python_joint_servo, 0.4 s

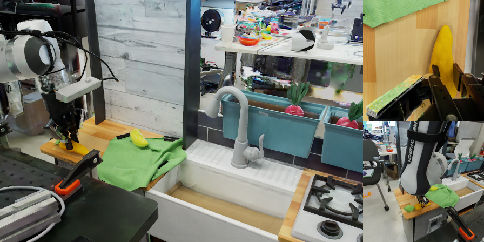R joints 33 56 -13 -109 0 161 -69, 537 152 29, 1 -20 -98, -100 -7 1, 19. Camera -37 -529 525, 78 44 -45, 49 -87 0
arm.servo_j([0.571, 0.983, -0.224, -1.909, 0.007, 2.806, -1.196])
arm.gripper.move(0.019)

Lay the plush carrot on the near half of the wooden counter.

arm.servo_j([0.562, 0.983, -0.212, -1.912, 0.027, 2.822, -1.220])
arm.gripper.move(0.000)
